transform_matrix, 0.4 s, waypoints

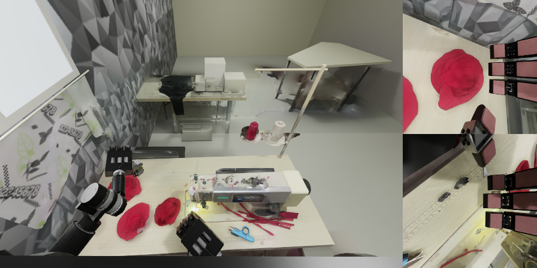R 338 57 31, -1 86 -52, 100 2 3, 28, tips -24 92 160, -32 122 151, -40 139 124, -37 159 100. L 624 392 143, 64 -44 -63, -44 -88 17, 42, tips -22 -99 157, -31 -140 156, -36 -161 132, -36 -179 105. Base. Camera 107 0 884, 73 1 -68, 0 -100 -1
right matrix: -0.039 0.999 -0.005 0.338 0.517 0.024 0.856 0.057 0.855 0.031 -0.517 0.031; gripper: 0.028; thumb: -0.024 0.092 0.160; index: -0.032 0.122 0.151; middle: -0.040 0.139 0.124; ring: -0.037 0.159 0.100
left matrix: 0.633 -0.437 0.639 0.624 -0.167 -0.883 -0.440 0.392 0.756 0.172 -0.632 0.143; gripper: 0.042; thumb: -0.022 -0.099 0.157; index: -0.031 -0.140 0.156; middle: -0.036 -0.161 0.132; ring: -0.036 -0.179 0.105
base: 0.000 0.000 0.000

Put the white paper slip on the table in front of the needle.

right matrix: -0.035 0.999 -0.006 0.338 0.516 0.024 0.856 0.059 0.856 0.027 -0.516 0.026; index: -0.031 0.123 0.152; ring: -0.037 0.160 0.100
left matrix: 0.633 -0.437 0.639 0.624 -0.167 -0.883 -0.439 0.392 0.756 0.171 -0.632 0.143
